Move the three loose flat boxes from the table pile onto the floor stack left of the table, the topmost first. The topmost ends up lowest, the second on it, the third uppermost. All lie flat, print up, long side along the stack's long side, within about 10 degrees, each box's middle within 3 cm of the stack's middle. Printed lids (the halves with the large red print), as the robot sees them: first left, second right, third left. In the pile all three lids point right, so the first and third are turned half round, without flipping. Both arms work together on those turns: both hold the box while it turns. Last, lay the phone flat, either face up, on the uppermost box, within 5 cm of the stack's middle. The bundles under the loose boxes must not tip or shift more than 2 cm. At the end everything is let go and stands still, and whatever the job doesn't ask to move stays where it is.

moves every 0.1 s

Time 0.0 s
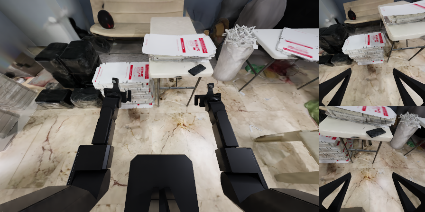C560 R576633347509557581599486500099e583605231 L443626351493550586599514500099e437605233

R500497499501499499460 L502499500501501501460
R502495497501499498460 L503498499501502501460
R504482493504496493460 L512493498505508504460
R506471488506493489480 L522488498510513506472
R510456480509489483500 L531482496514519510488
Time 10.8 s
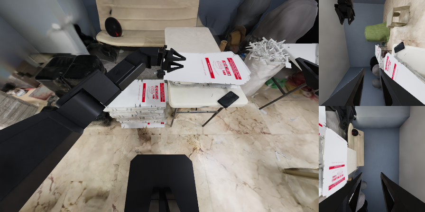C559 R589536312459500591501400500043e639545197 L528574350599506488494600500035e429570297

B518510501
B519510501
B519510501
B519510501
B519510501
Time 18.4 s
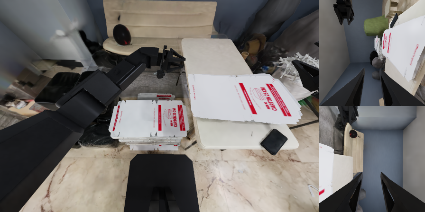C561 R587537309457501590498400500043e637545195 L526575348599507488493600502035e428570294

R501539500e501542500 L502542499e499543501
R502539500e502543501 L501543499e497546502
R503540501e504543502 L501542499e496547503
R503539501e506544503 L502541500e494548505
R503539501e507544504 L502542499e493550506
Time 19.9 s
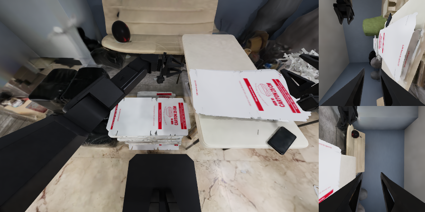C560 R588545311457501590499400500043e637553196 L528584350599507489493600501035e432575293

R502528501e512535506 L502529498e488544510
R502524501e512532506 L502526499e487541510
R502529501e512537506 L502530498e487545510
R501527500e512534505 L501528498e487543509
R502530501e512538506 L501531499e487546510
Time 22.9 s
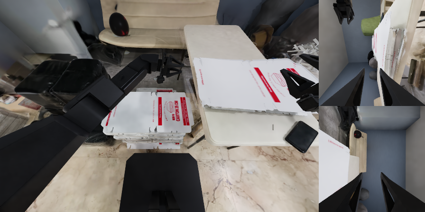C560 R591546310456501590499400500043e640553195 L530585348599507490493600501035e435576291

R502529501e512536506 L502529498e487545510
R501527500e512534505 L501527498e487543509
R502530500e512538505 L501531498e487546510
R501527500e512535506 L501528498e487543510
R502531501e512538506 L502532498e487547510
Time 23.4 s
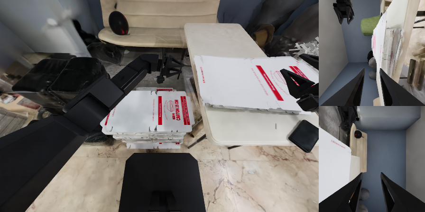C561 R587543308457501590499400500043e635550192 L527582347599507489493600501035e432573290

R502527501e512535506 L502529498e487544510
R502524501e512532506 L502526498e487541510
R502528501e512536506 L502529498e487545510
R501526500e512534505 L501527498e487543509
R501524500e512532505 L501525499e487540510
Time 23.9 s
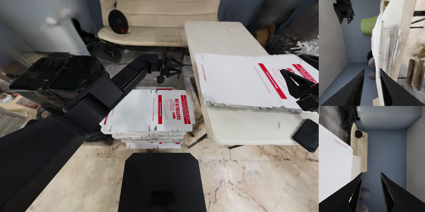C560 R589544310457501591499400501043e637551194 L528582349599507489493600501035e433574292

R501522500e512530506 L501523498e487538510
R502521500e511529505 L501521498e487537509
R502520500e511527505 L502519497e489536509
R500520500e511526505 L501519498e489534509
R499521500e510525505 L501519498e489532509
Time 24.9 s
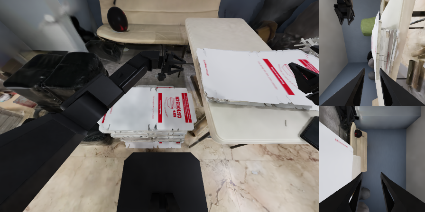C560 R590539310458500591500400500043e639548195 L530578348599506489494600500035e433572292

R499522499e505523502 L498520499e492527505
R498522498e505522501 L499520499e493526504
R499522498e504522501 L499521499e494525504
R499521499e503521501 L498519499e494523503
R499520499e503520501 L498519499e495521502
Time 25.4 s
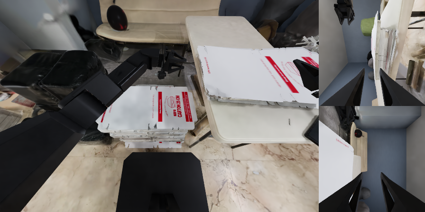C560 R589535310459500591500400500043e638545195 L529574348599506488494600500035e430570295

R499519499e502519500 L498518499e496520501
R499520499e501519500 L499518499e497519501
R499519499e500517499 L499517499e498517500
R499516499e500514499 L498514499e498515500
R499513499e500511499 L498511499e498512499
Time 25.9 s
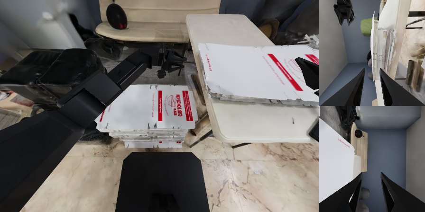C560 R589538310457500590499400500043e639547195 L528576347599506488494600501035e430572293

R500509500 L499508500
R501504499 L498506501
R500504499 L498506501e496506501
R501504500 L499505500e497506501
R501504500 L500503500e497505502
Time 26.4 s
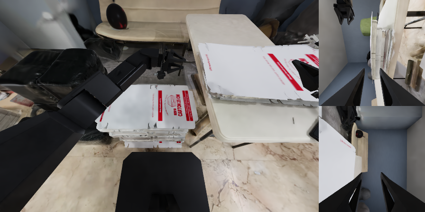C560 R588539309457501590499400500043e639547195 L528577348599506489494600500035e430572293

R501502500 Le497504502
Le497504502
Le497504502
Le497504502
Le497504502
Le497504502
L502501499
L505501498
L515500496
L524499493
L536498489
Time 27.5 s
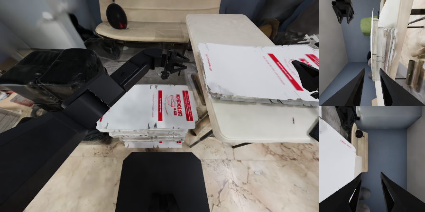C560 R588539309457500590500400500043e639548195 L533577347599506490494600501035e433573293

L541498488
L540500488500501501500
L535501491
L524502494
L518502497
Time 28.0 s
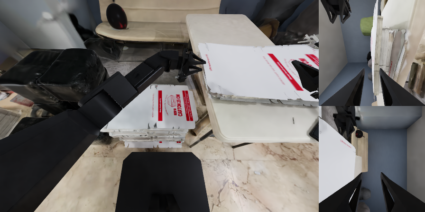C560 R588539309457500590500400500043e639548195 L549577343599506490494600500035e444574295

L510502498
L506501499
L503500499
L503500499
L503499499
L503499499
L503499499
L502499499
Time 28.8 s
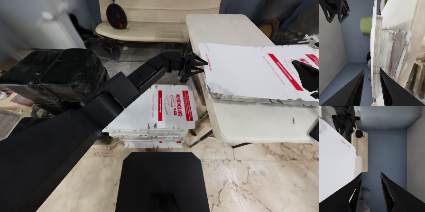C560 R588539309457500590500400500043e639548195 L551577343599506490493600500035e445574295

hold
hold
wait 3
L501500499
L501499498
L501499498500501500464
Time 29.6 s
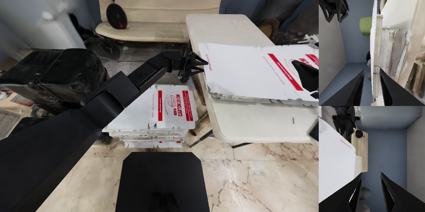C560 R588539309457500590500400500043e639548195 L551577343599507490493600500028e445574296

L501499498500501499464
L501499499500500499480
hold
hold
hold
R498502500 L501498499
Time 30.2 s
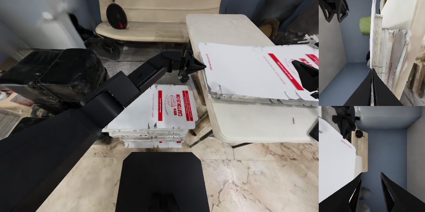C560 R588539309457500590500400500043e639548195 L551578343599507490493600500002e445574296

R497503500 L501496499
R490507500 L501488500
R484510500 L501479502
R475514498 L502466511
R471516498 L504457519
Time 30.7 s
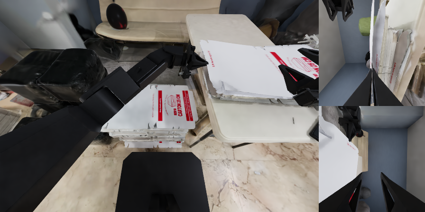C560 R583544310459500591499400500043e639550199 L552571345599509489491600499002e447570298

R469517497 L511453526501498498499
R469516497 L515456531500496499499
R471515502499500502500 L516465528500497499499
R472514506499502503500 L514470526500497498499
R476509518499507504500 L507483519499497499499
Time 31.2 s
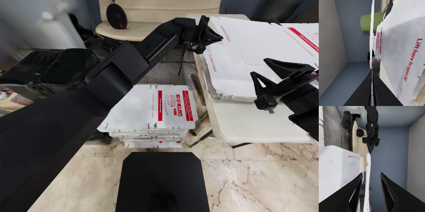C560 R571552313464501593501400502043e638558210 L561553355599508492492600501001e455557306

R481506529499512506500e486541550 L502490513498497499499e503486506
R483498538501511506500e480542557 L498497508e497491504
R487501542499511505500 L496501506
R493502539499507503500 L495502505
R493502533500502502500 L495500505
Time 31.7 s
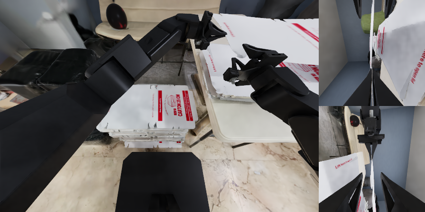C560 R563551331481498598509400500043e628576234 L562550356599507492493600500001e457554307

R500505521 L495501505
R501504513 L495500505
R500506504 L495501505
R501504502 L495501504
R501503501 L497500503
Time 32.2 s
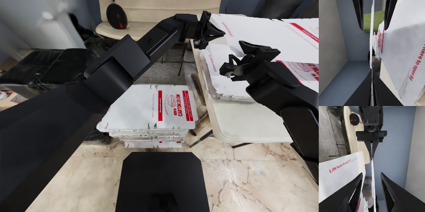C560 R563551335482499598509400500043e626577238 L561551357600507493493600499001e456554307

R501503501
R501503501
R501503501
R500502500
R500502500
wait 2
R501501497
R501501493
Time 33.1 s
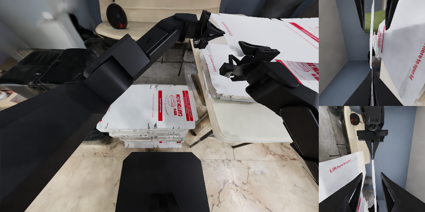C560 R564552335483499598509400501043e626577238 L561550357600507493493600499001e456554307

R501500494500500499460
R501501495500500500460
R501500497500500500473
R501502497499500499493
R501502497
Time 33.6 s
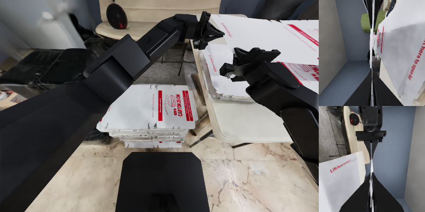C560 R563551334483499598509400500002e626577238 L561551357599508493492600499002e456554307

R501502497
R501502498
R500503498499499500499 L499499501
R499503499500498500499 L497500502500498499499
R497503503499494500499 L490499505500494499499
R494502506499490499499 L483501507500490500499
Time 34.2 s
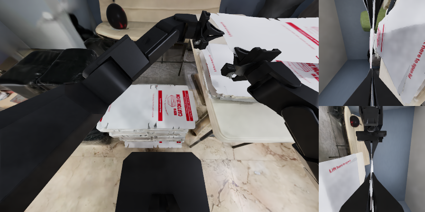C560 R563552335478498598509400500002e627576237 L560551358600508498492600499002e454555307

R489502507499485499499 L473500506500485499499
R487501508500481500499 L468498505501481499499e464519488
R486501504500477500499 L465497498501478499499e462524483
R487503500499476500499 L465499492501477500499
R489502494499476499499 L467498482501477498499
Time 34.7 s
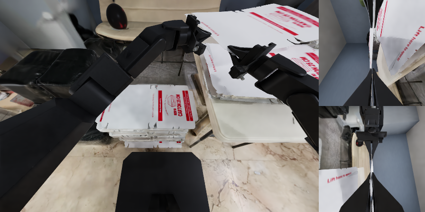C560 R558552337443498582508400504002e632569238 L547552357593509536492600496002e440566299

R490502490499476499499 L468498477501477498499
R492501486499476500499 L471496470502477499499
R493500483500476500499 L473495465502477499499
R493499478500477499499 L475495458502477498499
R494499476500477499499 L477495455502477498499
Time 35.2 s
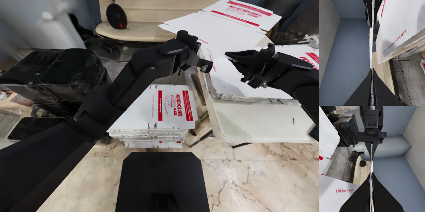C560 R553553327413499549506400508002e636561239 L534552340569509572494600493002e439584285

R494499472500477499499 L479495449502477498499
R492499470500477500499 L479494446502476498499
R491498469500479500499 L481494444502478498499
R490498470500481500499 L482495445502481498499e533525466
R491497475501485499499 L486495454502486498499e523516475
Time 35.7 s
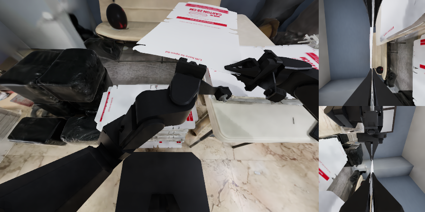C560 R547553310401498511503401510002e638558239 L525552315534509594496600492002e455600268

R493496481502489499499 L489495463502490498499
R497496489501493499499 L493496476501494498499
R499498495501497500499 L496497485500497498499
R501498500 L496497493501500499540e495500502
R501498501 L495497496501503499540e487498505
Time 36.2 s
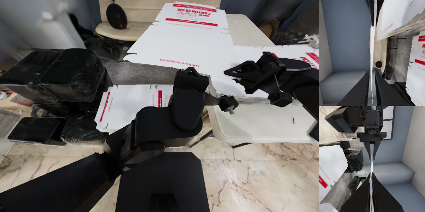C560 R545552305400498501502400510002e638557240 L522551308527508596499600492022e456602263

R502498502 L485499500502511500540
R502499502 L473502505501515500521
R502499502 L456501510502518500508
R502499502 L453499511502523499500
R501499502 L442501517503521502500e379453482
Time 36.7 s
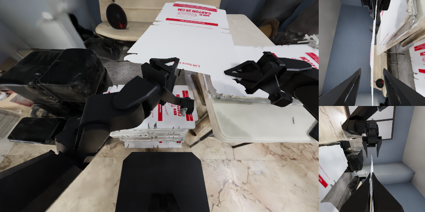C560 R545552305400498502502400509002e638557240 L509550309565505576502600493052e421593262

R501499502 L442505519501521502500e389443471
L439512528500520503500
L437517533498519503500
L443522543496517503500
L452522549495516503500
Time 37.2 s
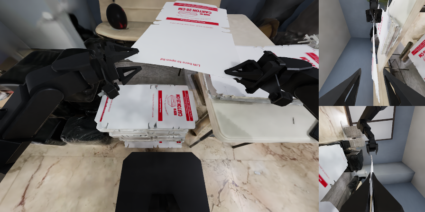C560 R545552306400498502502400509002e638557240 L483550318593502538500600495052e385568251

L472517562497513502500
L487515569498512501500
L505516572496513499500
L514519574496513500500
L517518573495512501500
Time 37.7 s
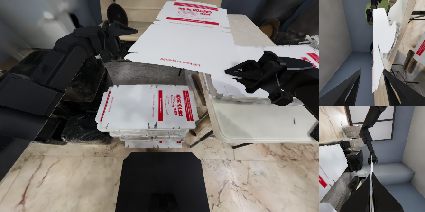C560 R546552306400498502502400509002e638557240 L482551348600500507500600497052e396563276

L517519573495511501500
L515519562495509501500
L513521555494506502500
L507520535495503503500
L503518523494499503500
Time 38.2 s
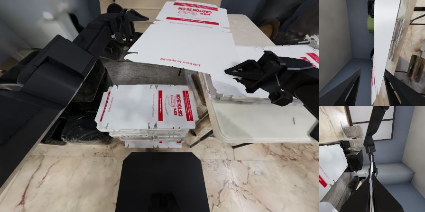C560 R546552306400498502502400509002e638557240 L489552372600498491502600495052e418552299

L501515507497500503500e506492506
L499515504497499503500e501495503
L501510499499501503500
L500508499
L500508500
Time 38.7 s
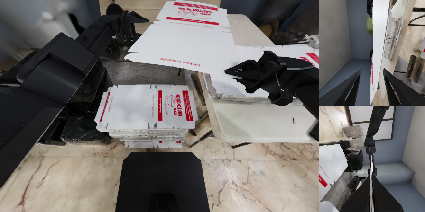C560 R546552306400498502502400509002e638557240 L489554373600499491501600494052e419550300

L500509499
L500507500
L500505500
L500504500
L500503500
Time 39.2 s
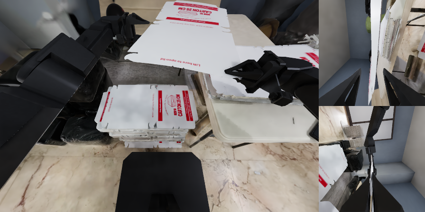C560 R546552306400498502502400509002e638557240 L489555373600500491499600493052e419550300

L500502499
hold
L501502499
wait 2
L503503499
L505504498
L504503498499500500460
L503503498499500500460
L503503498500501500462
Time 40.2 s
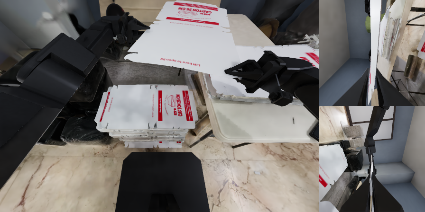C560 R546552306400498502502400508002e638557240 L489556373600501492498600493010e419550300

L502503498500501500483
L501503499
L501502499
L501503498
L500502498
R501501501 L499501496500499500498
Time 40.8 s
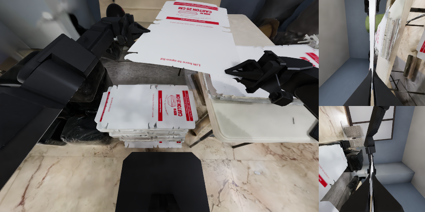C560 R546552306400499502502400509002e638556240 L489557373600501492498600492002e418551299

R505502504501499499499 L494500491501494499498
R508504507 L488498484502492499498e466510478
R512504514503498499499 L479499472503487499498e452515463
R517507521503499498499 L473499466505483501498
R519506530503500498499 L469499455505480499498
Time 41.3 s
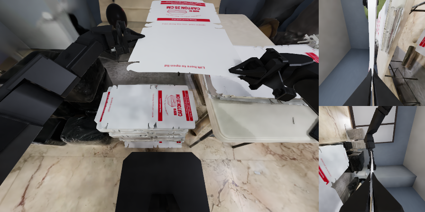C560 R551554309400502495498400506002e638556244 L482558363598501519500600496002e401558284

R518507534504499499499 L470498452504478498498
R515504539504499500499 L473496448505477498498
R512503541504500499499 L479496447506477498498
R506500542505500499499 L484499445505478498498
R502499541505499500499 L488500444504478498498
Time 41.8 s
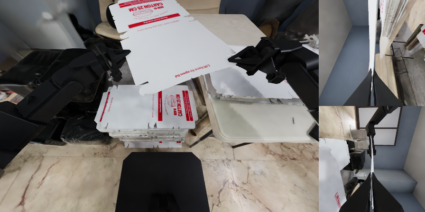C560 R556555325401506489494400497002e632558257 L470560341578495563504600503002e384566252

R495497542505499500499e484495539 L491500445505478498498
R490495542504499499499e484490540 L494502445504479497498
R483493539504499498499 L497504445503479497498
R476491539505499500499 L498503446503478496498
R468489535505498500499 L499502448503479495498
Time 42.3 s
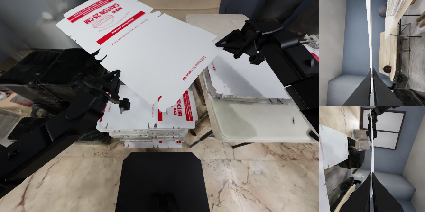C560 R547552342402510485492401487002e622555276 L465562316540485591504599514003e382572229

R462485534504499500499e474484540 L501503449503479493498
R455483527504498500499e474481538 L501503450502478492498
R449484521504497499499 L503505451501479491498
R445485516504498500499 L501503456501481492498
R444484511504498499499 L499505461500482492498
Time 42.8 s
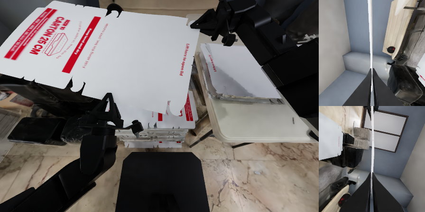C560 R523543353403513482492403477002e608549292 L462563292496475597505597525002e396588208

R454487504503498499499e476487522 L500504470500486494498
R462489502502498500499e482487517 L501505478499490495498
R478496499 L500503488500495498498
R485498500 L501503495499498499498
R494500501500500501540 L501502499
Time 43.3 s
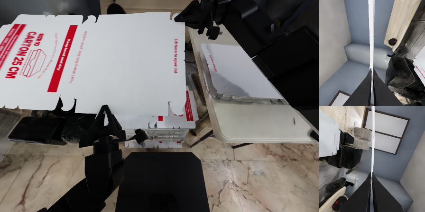C560 R511540354403515481491404474007e602545298 L462563284482475595507596526002e405592198

R496500500500499501540 L501502500
R504499501500499500532 L500502500
R511498503499499500511e506491499
R527495505499501501500e516489493 L501503501
R542498506499504499500 L502504502
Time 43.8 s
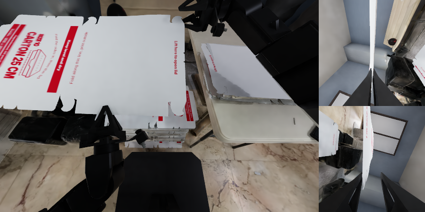C560 R517537354403514479492404474043e606543296 L462563284482476595507596526002e406593198

R555500499498512501500 L508512507497500500498
R557498490498516503500 L513520512495500500498
R556501468497520505500 L522533521493499499498
R551504459496526506500 L529543527490499500498
R548505445497526505500 L536552531488500500498
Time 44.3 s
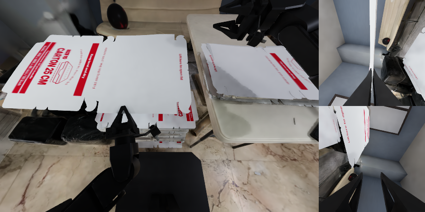C560 R547536348403506523490402484043e630541269 L472577292481488598507599514002e417600201

R545502443497527505500 L537554532488500500498
R542502441497527504500 L535557530489500500498
R542503442496527504500 L533560527490500500498
R541505443495526504500 L528566519492500501498
R541508446493527503500 L525569513495500501498
